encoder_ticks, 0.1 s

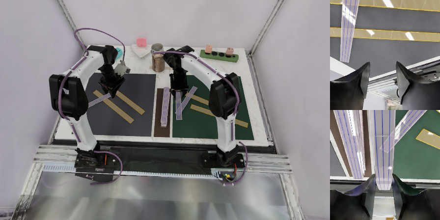R joints 32 116 105 -79 1 32, 295 -93 122, 3 1 -100, 4 -100 -1, 27. L joints -11 108 93 -74 0 25, 323 260 112, 0 0 -100, -59 -81 0, 44. Camera -199 -35 866, 49 1 -87, 1 -100 -1
2417,3368,3247,1154,2064,2408,27,1926,3282,3102,1210,2045,2336,44

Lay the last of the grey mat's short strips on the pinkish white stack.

2436,3370,3283,1097,2056,2500,21,2047,3296,3050,1260,2037,2649,45
